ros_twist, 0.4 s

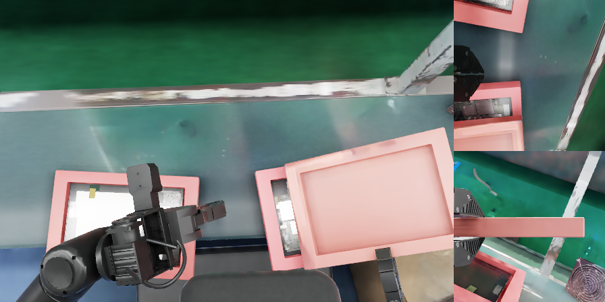R 127 -274 122, 99 14 0, 5 -39 -92, 25. L 225 33 111, 23 -50 -84, 4 -85 52, 2. Camera 161 19 1034, 19 -1 -98, -4 -100 0

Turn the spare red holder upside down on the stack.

right_twist: {linear: {x: 0.032, y: 0.028, z: 0.156}, angular: {x: -1.41, y: -0.18, z: 0.01}}
right_gripper: {position: 0.010}
left_twist: {linear: {x: 0.000, y: 0.000, z: 0.000}, angular: {x: 0.00, y: 0.00, z: 0.00}}
left_gripper: {position: 0.003}
